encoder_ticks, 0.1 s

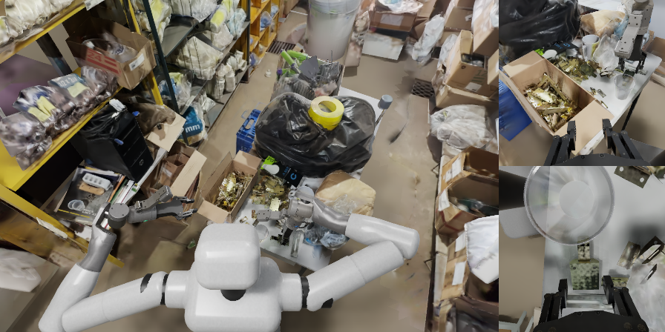R joints 122 63 -130 -130 55 61 42, 261 -185 49, -6 13 -99, 98 -16 -8, 46. L joints 57 69 -71 -132 -71 34 -52, 303 176 245, 36 -84 -40, -92 -39 0, 34. Camera -138 -31 1199, 55 0 -84, 2 -100 2
3441,2761,570,569,2677,2738,2523,46,2696,2839,1236,546,1240,2430,1453,34

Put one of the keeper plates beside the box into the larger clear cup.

3443,2761,572,565,2677,2738,2525,47,2696,2839,1236,546,1240,2430,1453,36
